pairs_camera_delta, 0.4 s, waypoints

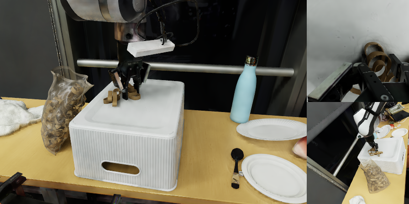R -72 -25 667, -4 90 43, -73 27 -63, 40. Camera 443, 1 -89 -45

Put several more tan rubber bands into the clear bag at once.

position x=+3 y=+3 z=+2 rotation rx=+0.4 ry=+1.2 rz=-1.2 grip=-40
